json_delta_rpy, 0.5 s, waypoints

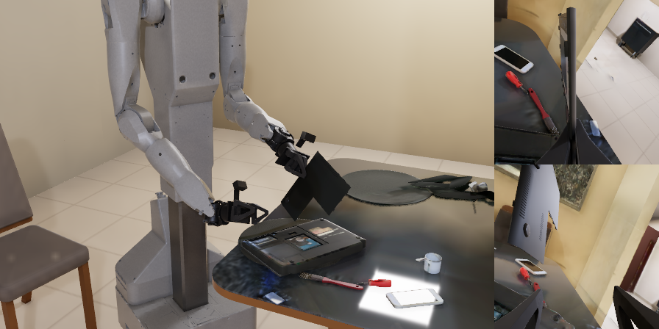R 599 -32 156, 89 31 33, 17 -90 39, 60. L 662 93 274, 94 -18 -27, -4 -89 45, 3. Base. Camera 1964 -911 907, -80 49 -34, 52 85 0

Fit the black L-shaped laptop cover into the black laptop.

{"right": {"position": {"x": 12.5, "y": 11.6, "z": -6.6}, "rotation": {"roll": -0.1, "pitch": -0.2, "yaw": -2.4}}, "left": {"position": {"x": 0.0, "y": 0.5, "z": -0.2}, "rotation": {"roll": -0.1, "pitch": 0.0, "yaw": 0.1}, "grip": 0.00}, "base": {"forward": -0.1, "left": -0.1, "turn_left": 0.0}}
